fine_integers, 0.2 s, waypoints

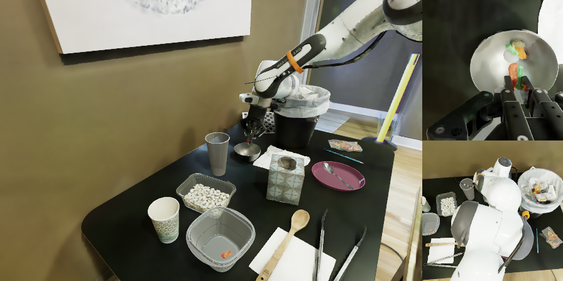R 698 -122 104, 11 20 -97, -99 -1 -11, 16. Camera 214 600 562, 63 -62 -47, -72 -70 -4
69758,-12235,10351,-20848,20411,946,1585

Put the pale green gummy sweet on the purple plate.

64924,-13431,15104,-21428,22478,243,44
